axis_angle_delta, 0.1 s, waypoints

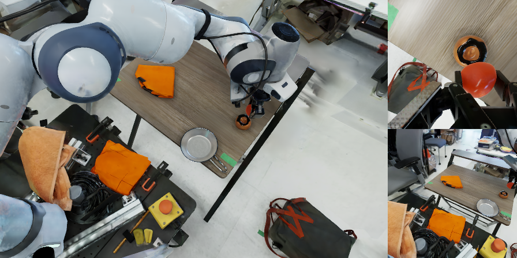R 707 -216 102, -1 0 -100, 79 61 -1, 45. Camera 224 -349 850, 35 29 -89, 65 -76 1

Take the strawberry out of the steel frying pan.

position: -0.5 0.6 -3.5; rotation: 0.17 -0.99 0.01 0.5; gripper: 0.5
